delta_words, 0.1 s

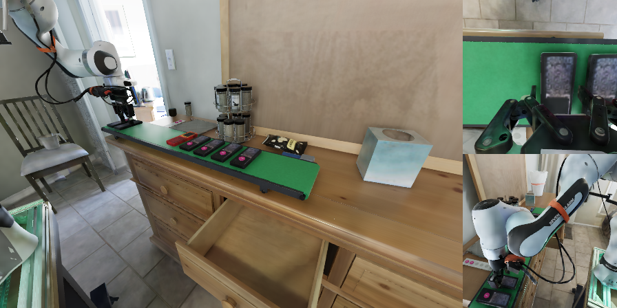R -537 271 883, -1 100 -2, -85 0 53, 67. Camera 335, -2 47 88, 100 4 0

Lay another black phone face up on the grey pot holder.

R right 2 down 5 away 2 tipaway 1 close 1
